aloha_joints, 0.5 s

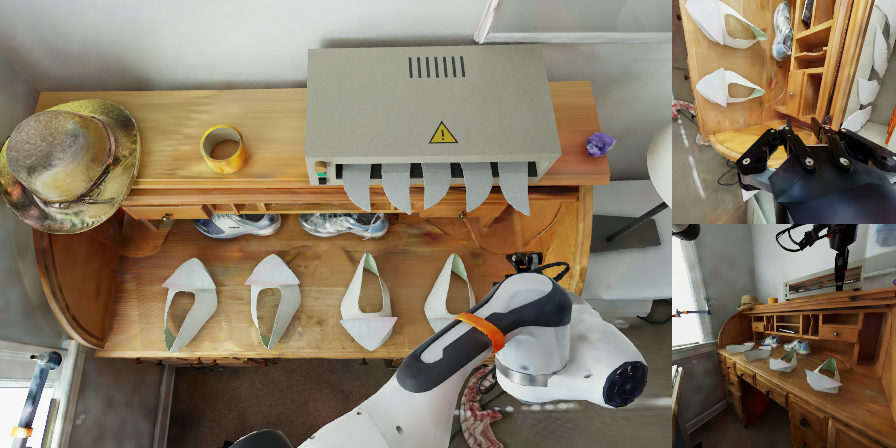R joints -10 23 -43 -89 59 114 4, 610 -430 556, 62 18 -77, 74 20 64, 40. Camera 335 -145 1435, 34 8 -94, 16 -99 -2
[-0.171, 0.395, -0.751, -1.552, 1.024, 1.995, 0.069, 0.45]

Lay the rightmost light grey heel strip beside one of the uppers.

[-0.305, 0.597, -0.703, -1.157, 1.152, 1.901, 0.275, 0.45]
